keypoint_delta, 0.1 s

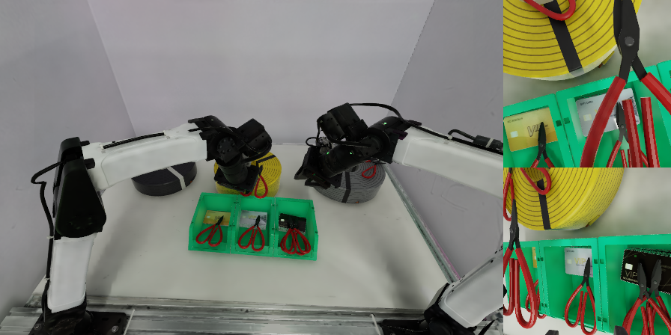R 140 439 469, -44 81 38, 84 53 -15, 30. L -22 480 481, 13 90 42, 94 2 -35, 8. Camera 662, 1 65 76, 100 -1 0

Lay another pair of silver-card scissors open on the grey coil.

R483497492474479493476493499 L502504505488500505503499500
